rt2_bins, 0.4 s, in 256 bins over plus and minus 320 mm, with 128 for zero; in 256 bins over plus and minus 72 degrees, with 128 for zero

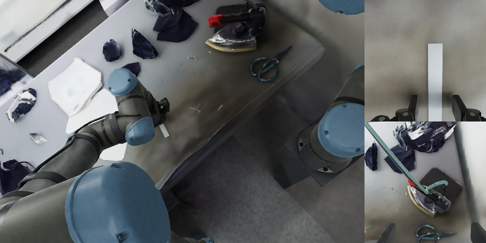R 374 -373 428, 48 -2 -88, -2 -100 2, 88. L 419 46 16, 0 0 -100, 13 99 0, 44. Camera -1 -1 864, 39 -2 -92, -56 -80 -22

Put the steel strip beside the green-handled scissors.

0 128 128 128 128 128 128 0 128 128 128 128 128 128 254
